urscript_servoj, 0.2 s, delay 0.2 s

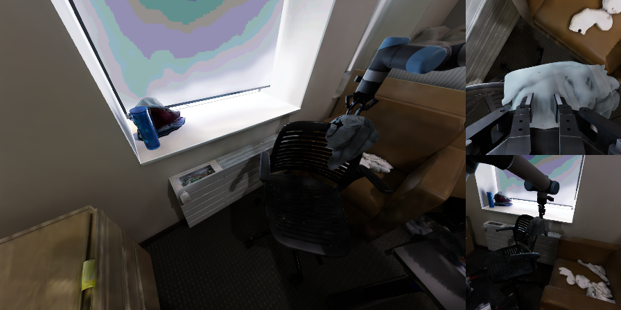R joints -180 -56 79 -113 -90 33, 699 134 171, 0 0 -100, -54 -84 0, 24. Camera 123 873 487, 74 -15 -66, -19 -98 2
servoj([-3.1413, -0.9689, 1.3770, -1.9757, -1.5695, 0.5759])
rq_move(182)

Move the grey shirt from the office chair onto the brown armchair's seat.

servoj([-3.3338, -1.1903, 1.4269, -1.8023, -1.5700, 0.3832])
rq_move(254)
